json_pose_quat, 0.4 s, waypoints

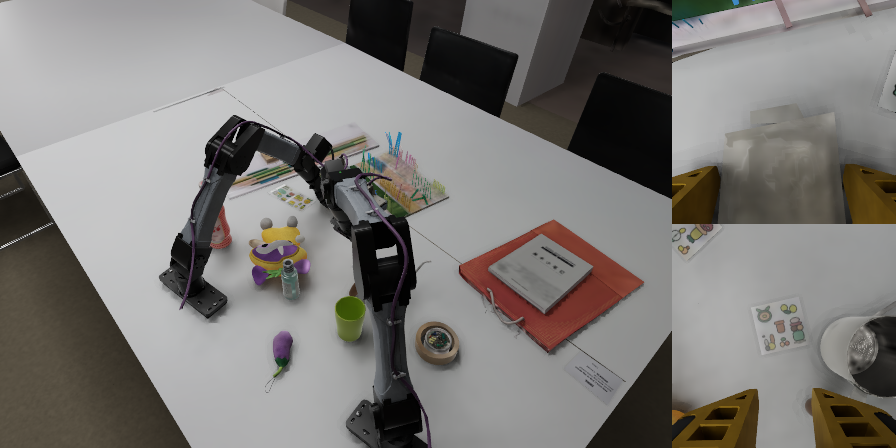R 315 11 146, 41 -3 -91, -9 -100 0, 26. L 521 250 13, 47 -31 -82, -54 -84 1, 68. Camera -357 -445 956, 57 45 -69, 62 -78 0
{"right": {"position": [0.315, 0.011, 0.146], "rotation": [0.008, 0.976, -0.045, 0.212], "gripper": 0.026}, "left": {"position": [0.521, 0.250, 0.013], "rotation": [0.088, 0.918, -0.265, 0.282], "gripper": 0.068}}

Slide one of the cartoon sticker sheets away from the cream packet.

{"right": {"gripper": 0.025}, "left": {"position": [0.522, 0.252, 0.015], "rotation": [0.087, 0.918, -0.261, 0.284], "gripper": 0.085}}
